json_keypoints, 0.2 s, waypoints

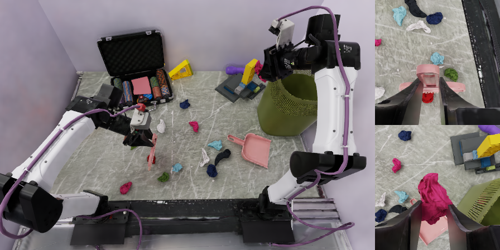R 374 -267 370, 64 44 -63, 57 -82 1, 33. L 194 106 232, -13 -87 -48, -99 14 1, 22. Camera -124 7 858, 52 -3 -86, -2 -100 2
{"right": {"points": [297.7, -319.8, 446.1, 359.0, -245.2, 369.9, 389.5, -289.1, 370.2]}, "left": {"points": [209.1, 210.4, 289.5, 173.0, 109.4, 231.8, 214.4, 103.4, 231.6]}}

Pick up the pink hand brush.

{"right": {"points": [288.9, -336.1, 472.2, 375.2, -282.8, 407.3, 384.0, -300.8, 407.4]}, "left": {"points": [209.1, 210.4, 289.4, 183.8, 107.8, 231.8, 203.6, 104.9, 231.7]}}
